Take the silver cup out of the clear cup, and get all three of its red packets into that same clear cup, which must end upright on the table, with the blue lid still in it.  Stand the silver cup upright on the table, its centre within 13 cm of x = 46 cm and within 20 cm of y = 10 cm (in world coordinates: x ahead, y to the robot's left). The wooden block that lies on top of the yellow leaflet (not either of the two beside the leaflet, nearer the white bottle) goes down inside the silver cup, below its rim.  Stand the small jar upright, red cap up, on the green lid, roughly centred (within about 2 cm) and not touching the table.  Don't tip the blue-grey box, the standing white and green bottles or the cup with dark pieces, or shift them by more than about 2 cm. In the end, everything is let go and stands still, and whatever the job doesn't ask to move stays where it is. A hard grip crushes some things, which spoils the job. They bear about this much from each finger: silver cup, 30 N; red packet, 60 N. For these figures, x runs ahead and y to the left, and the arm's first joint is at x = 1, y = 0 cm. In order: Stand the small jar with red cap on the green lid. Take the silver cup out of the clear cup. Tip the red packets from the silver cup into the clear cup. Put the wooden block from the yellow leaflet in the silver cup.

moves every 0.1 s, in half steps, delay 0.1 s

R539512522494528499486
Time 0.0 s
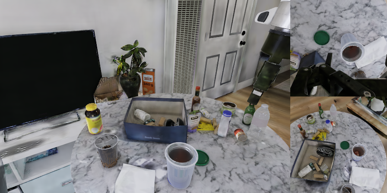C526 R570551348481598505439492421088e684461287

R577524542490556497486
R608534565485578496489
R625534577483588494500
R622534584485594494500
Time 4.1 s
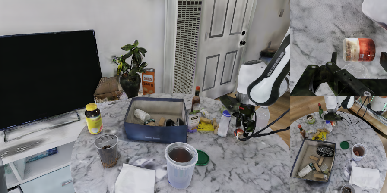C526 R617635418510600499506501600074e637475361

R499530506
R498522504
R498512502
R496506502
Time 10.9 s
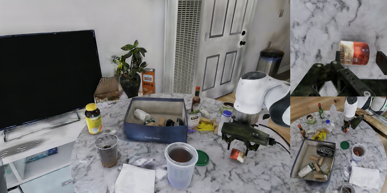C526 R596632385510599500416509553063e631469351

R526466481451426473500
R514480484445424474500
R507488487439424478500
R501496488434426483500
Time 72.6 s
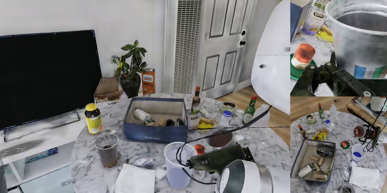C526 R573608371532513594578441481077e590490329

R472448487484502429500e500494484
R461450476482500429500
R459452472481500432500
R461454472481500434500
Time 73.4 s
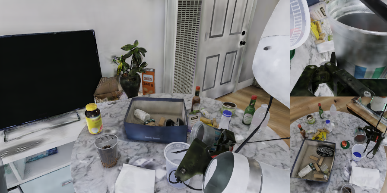C526 R561598368533510594526404501077e591487326

R477474494484502445500
R477474496484502447500
R480474498487502451500
R480476498487502455500
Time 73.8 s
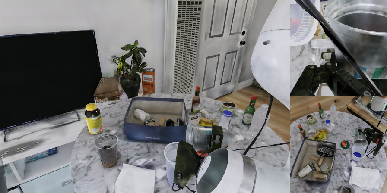C526 R557595368533511594501401511077e591487326

R482476500489502457500
R484476500490502459500
R484478502490502461500
R482478502490502463500
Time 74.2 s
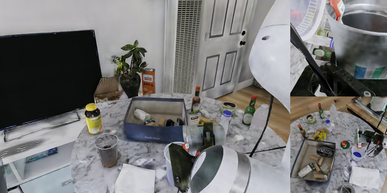C526 R554593369534510593482403517077e591487326

R480478504490500463500
R480478504490500463500
R481480506492500463500
R483480506492502465500
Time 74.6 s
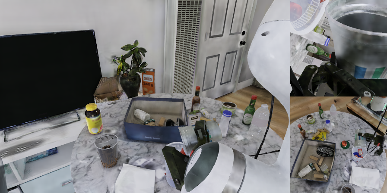C526 R551591369534510593467408522077e591487326

R487484505493502471500e494508503
R490488503495502476500e494510503
R494492503498502484500
R498494502501504490500
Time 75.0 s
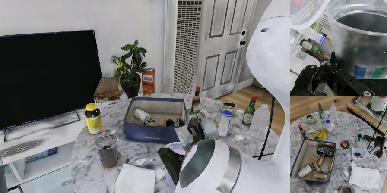C526 R548589369534511593456414526077e591487326

R500494502501504492500
R500494502503504494500
R502496502503504494500
R502498500504504496500
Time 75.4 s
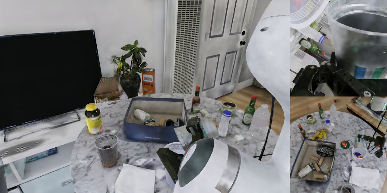C526 R548588370535510593454415526077e591487326

hold
R502506498
R502506498
R500504496
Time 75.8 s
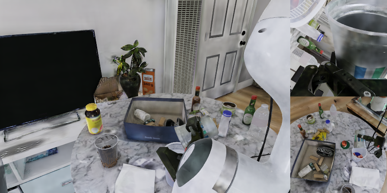C526 R548588370536508593453415526077e591488326

R500502496
hold
hold
hold
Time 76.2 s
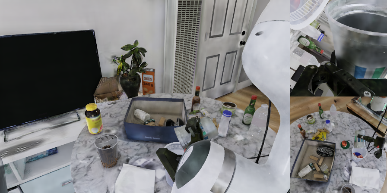C526 R548589370536508593453416526077e590489326

hold
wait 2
R516508498506502521500
R532516495515504543500
R546524493523504560500
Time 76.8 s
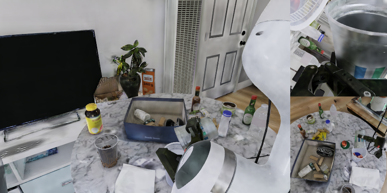C526 R548589369537508593460412524077e590489326

R553532490525504568500
R557536492528506575500
R560538494529506579500
R560540498529506585500
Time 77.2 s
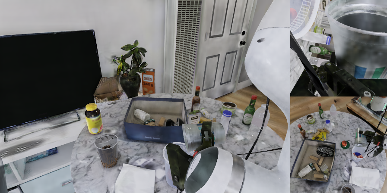C526 R555592368537507593488401512077e590489326

R562542501529506587500
R565546509532506591500
R568548515532506591500
R569552521532506593500e501494490
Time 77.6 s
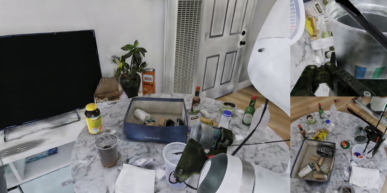C526 R564598368537507593536407492077e590489326

R569556525532506593500e499498492
R553562510526502594500
R540566494518500595500
R506578461506494596500
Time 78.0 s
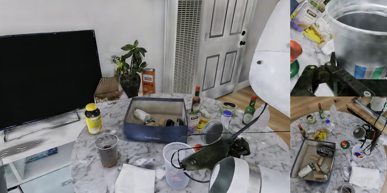C526 R573606370537509593572434478077e589490326

R479584440498486597500
R462594428492484595500
R457602422488482592500
R467604437488486576500
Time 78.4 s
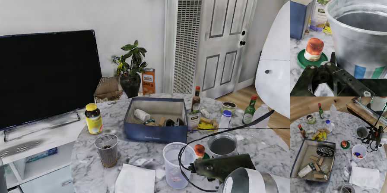C526 R568619360522525594595474484077e588492324

R479604456488490562500
R491590477490494539500
R497576490493498525500
R498556498496500515500
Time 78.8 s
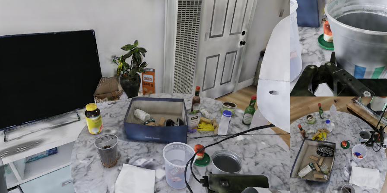C526 R566630354512532594599495489077e585496323

R494542501495500511500
R494530501497498508500
R494520501497498508500
R496516500497498508500
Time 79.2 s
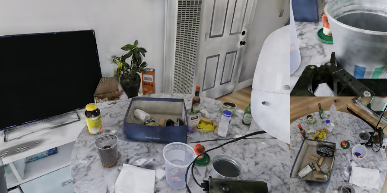C526 R566634354512532594599497488077e583499323

R496514500497498508500
R496512502497498508500
R498510502497498506500
R500508502
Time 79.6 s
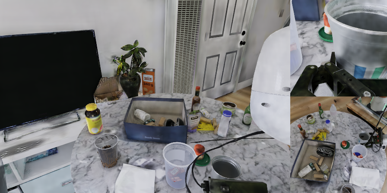C526 R565635355511533594599499489077e583500323

R502504500
hold
hold
hold
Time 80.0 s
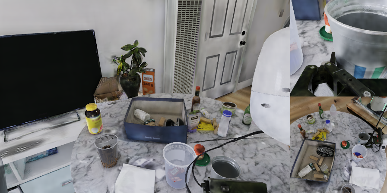C526 R565636355510534594599500489077e583500323

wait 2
R504500500498500500512
R504500500498500500512
R504500500500500500509
R500496502
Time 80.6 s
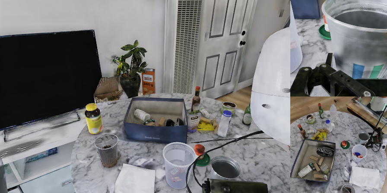C526 R566636354510534593599500489088e583500322

R498494502
R498494502
R498494502
R498494502
R498494502
R498494502
R495494470
R492492441
R488482407
R489472382
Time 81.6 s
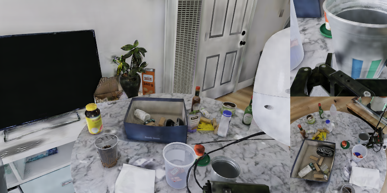C526 R565636351509535593600501491088e583499321

R492444386
R493420398
R499384438497510508500
R503358474490514517500
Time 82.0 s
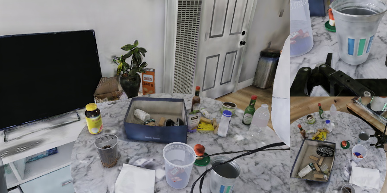C526 R562627333508535593600503491088e586493315

R512338523482522534500
R524330560475526547500e690300512
R537342599468532558500e731304499
R547354622467536564500
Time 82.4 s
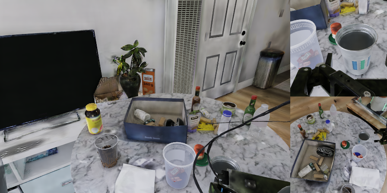C526 R560606338510546588595521478088e603474315

R555374639467538564500
R560394646467542564500
R559418653468544562500
R555436655468546560500
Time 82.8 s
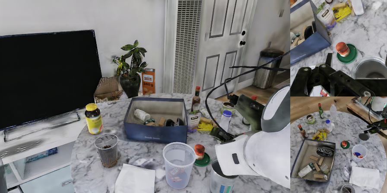C526 R566590361510563577577544453088e632456313

R547456656466548556500
R541472659466550554500
R535488661465552550470
R530502664465554546470
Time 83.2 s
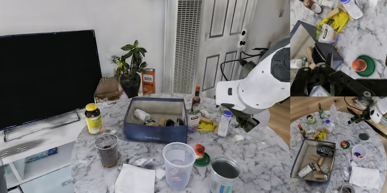C526 R575584386508578562545553428085e646453312

R520516669464556542474
R513530674462556540483
R509550676462558536492
R507566680461558532500
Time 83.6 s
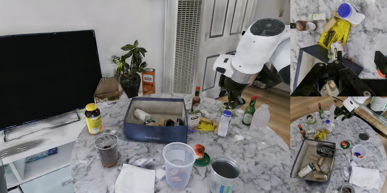C526 R582584410506589545507544411058e644455322

R505586678463560528500
R503602677463560526500
R500624665462562524500
R500642653462562520500
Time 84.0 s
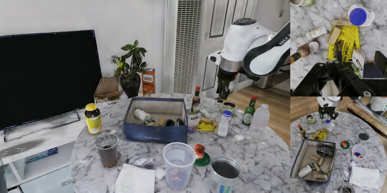C526 R586592431504596528473528408058e638461338

R496656627459562514500
R487664606459560512500
R480642579467550510500
R478618559473540509500
